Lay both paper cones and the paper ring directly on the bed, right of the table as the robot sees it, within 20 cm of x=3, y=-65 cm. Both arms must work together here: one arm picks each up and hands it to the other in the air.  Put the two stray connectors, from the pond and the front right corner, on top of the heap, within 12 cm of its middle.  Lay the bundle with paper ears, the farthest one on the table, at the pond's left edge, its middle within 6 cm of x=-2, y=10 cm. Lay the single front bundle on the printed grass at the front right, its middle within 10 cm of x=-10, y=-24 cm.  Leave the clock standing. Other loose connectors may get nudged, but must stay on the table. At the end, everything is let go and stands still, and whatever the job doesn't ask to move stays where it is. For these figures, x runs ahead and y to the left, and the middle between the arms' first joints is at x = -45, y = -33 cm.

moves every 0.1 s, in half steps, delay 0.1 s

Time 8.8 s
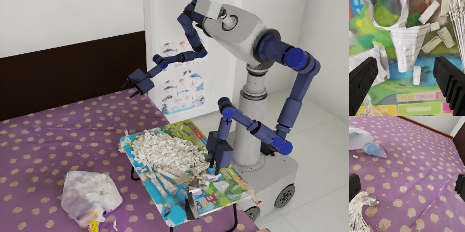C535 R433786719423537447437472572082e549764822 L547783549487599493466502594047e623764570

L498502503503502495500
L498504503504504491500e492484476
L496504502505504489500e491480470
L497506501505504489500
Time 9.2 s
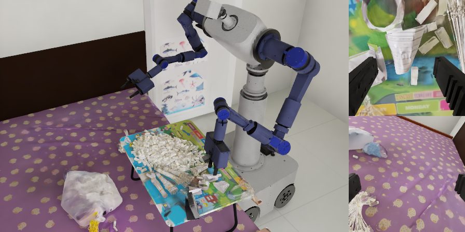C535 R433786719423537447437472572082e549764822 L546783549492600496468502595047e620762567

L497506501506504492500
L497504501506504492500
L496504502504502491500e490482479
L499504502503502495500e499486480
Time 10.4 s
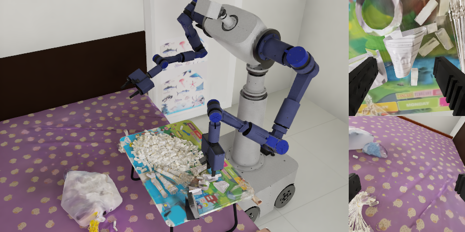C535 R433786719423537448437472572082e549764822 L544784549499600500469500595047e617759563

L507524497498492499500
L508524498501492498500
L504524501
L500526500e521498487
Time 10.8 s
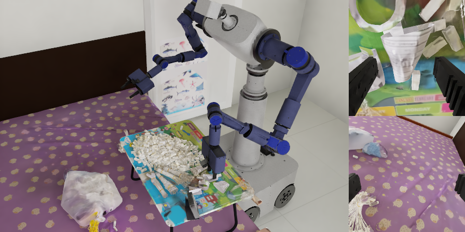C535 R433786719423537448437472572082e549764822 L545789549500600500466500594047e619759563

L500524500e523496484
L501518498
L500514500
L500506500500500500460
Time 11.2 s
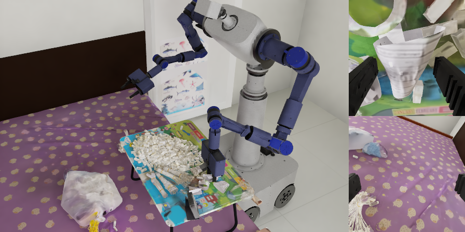C535 R433786719423537448437472572082e549764822 L545793549500600500465500594047e621759562

L502500501500500500460
L500500500499500502467
L500500500500500500473
L500500500500498500473
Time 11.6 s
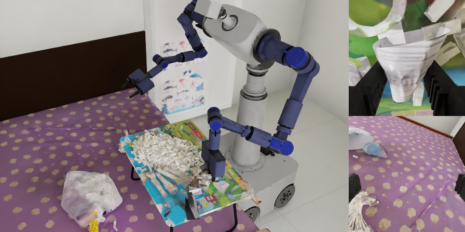C535 R433786719423537448437472572082e549764822 L546793549500600500465500594027e622759562

L500500500500500500473
L508480503
L514458505
L496446517
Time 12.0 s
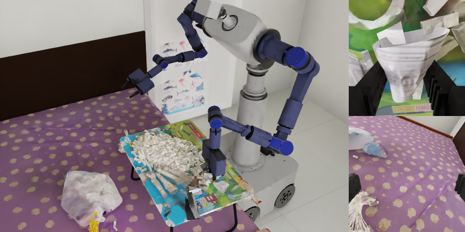C535 R433786719423537448437472572082e549764822 L547790549501600500466501594027e620758561

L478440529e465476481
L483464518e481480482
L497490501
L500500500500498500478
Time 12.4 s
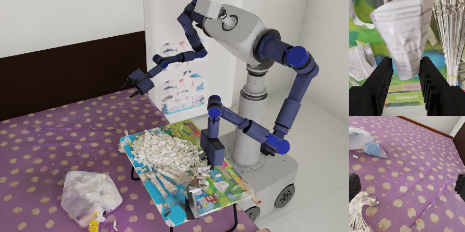C535 R433786719423537448437472572082e549764822 L544781553500600500465500594004e616756559

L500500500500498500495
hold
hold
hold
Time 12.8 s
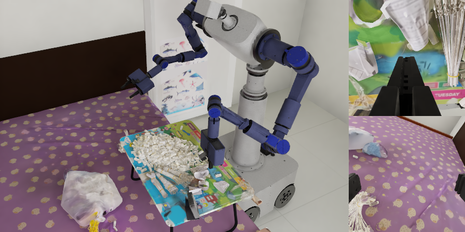C535 R433786719423537448437472572082e549764822 L544781553500600500465500594000e616756560

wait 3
L493500500500492500540
L487500498500484500540
L487500498500484500535
L488500499500488500518e498488484
L488500499499488502500e502486479
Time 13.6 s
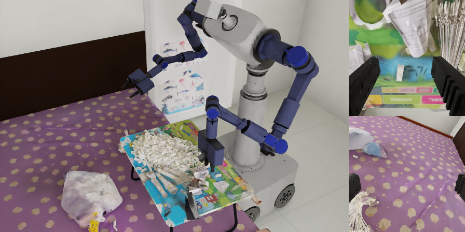C535 R433786719423537448437472572082e549764822 L542782553500600500454500589046e615756560

L489498498499488502500
L491498499500490500500
L491500499500490500500
L491500499500490500500e500488486
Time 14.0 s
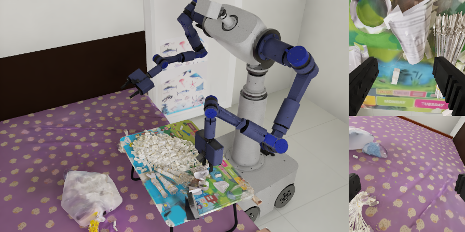C535 R433786719423537448437472572082e549764822 L540782552500600499447501585046e614754558

L493500500500492500500e503486481
L497498498
L496500499500494500500
L492500497500490500500
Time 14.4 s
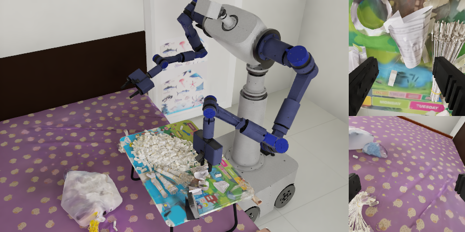C535 R433786719423537448437472572082e549764822 L539782552500600499442501582046e614752556

L491500499500492500500e501490488
L491500499500492500500e501488484
L492498497500490500500
L493498500499490502500
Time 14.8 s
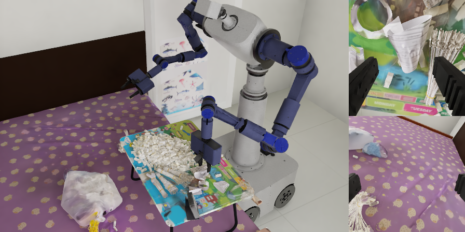C535 R433786719423537448437472572082e549764822 L537782552500600499436501577046e613751555

L493500500499492502500
hold
Le504492491
Le505492489
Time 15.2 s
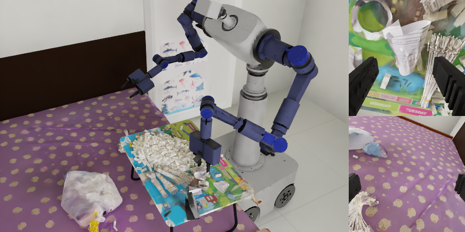C535 R433786719423537448437472572082e549764822 L536782552500600499434500575046e612751555

hold
hold
hold
L501512498
L502524497503500499500
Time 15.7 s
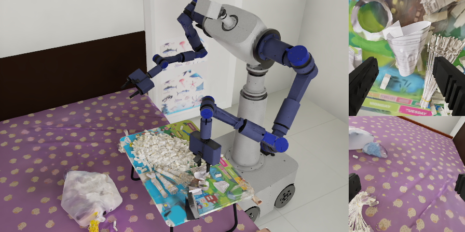C535 R433786719423537448437472572082e549764822 L536782552499600499434500575046e613750554

L501520498
L500520500
L502526501
L502528501
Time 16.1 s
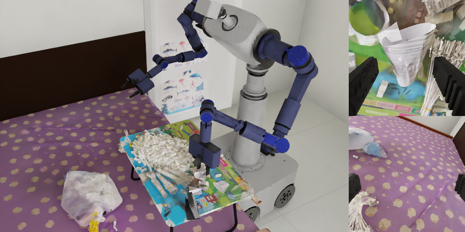C535 R433786719423537448437472572082e549764822 L536787552499600500433499575046e615751554

L500518500e512498493
L500512500e507496493
L501512498
L500506500500500500460
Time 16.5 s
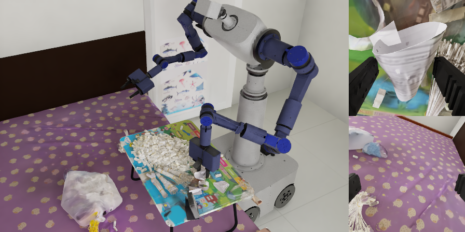C535 R433786719423537448437472572082e549764822 L536791552499600500434499575046e616751554

L500502500500500500460
L500500500500500500468
L500500500500500500474
L500500500500500500474
